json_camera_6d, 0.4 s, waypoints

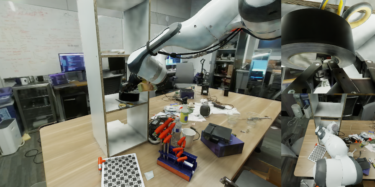R -104 -2 819, -59 58 56, -64 8 -76, 30. Camera 628, 0 -96 -29
{"arm": {"position": [-0.104, -0.002, 0.819], "rotation": [0.489, 0.807, -0.330, -0.643, 0.078, -0.762], "gripper": 0.030}}

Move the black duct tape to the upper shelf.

{"arm": {"position": [-0.081, -0.024, 0.795], "rotation": [0.499, 0.802, -0.329, -0.641, 0.086, -0.763], "gripper": 0.000}}
